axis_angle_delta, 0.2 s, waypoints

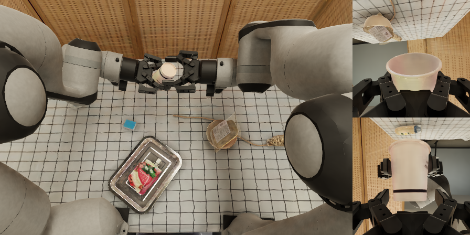R 471 60 253, 2 100 -8, -100 2 -2, 78. L 475 58 204, -2 -97 -24, 100 -4 7, 59. Camera 62 5 866, 38 2 -93, 7 -100 1

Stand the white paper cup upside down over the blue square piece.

right position: 0.4 1.5 -0.4; rotation: -0.29 -0.94 -0.16 1.1; gripper: 7.8
left gripper: 5.8
